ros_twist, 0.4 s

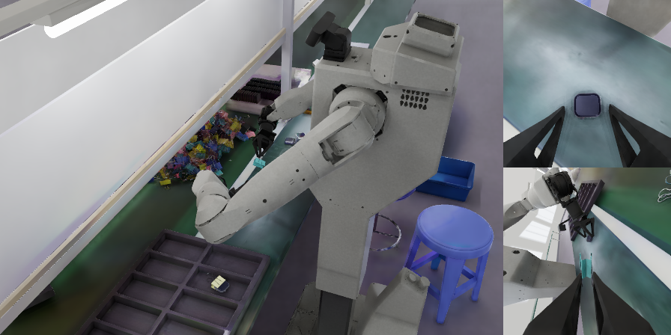R 420 -226 122, -16 92 -36, 51 -23 -83, 18. L 382 31 22, -51 -34 -79, -56 83 0, 69. Camera -234 1477 1304, 31 -76 -56, -93 -38 0

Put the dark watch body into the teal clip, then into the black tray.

right_twist: {linear: {x: 0.000, y: 0.000, z: 0.000}, angular: {x: 0.00, y: 0.00, z: 0.00}}
right_gripper: {position: 0.000}
left_twist: {linear: {x: -0.003, y: -0.002, z: -0.015}, angular: {x: 0.00, y: 0.00, z: 0.00}}
left_gripper: {position: 0.070}
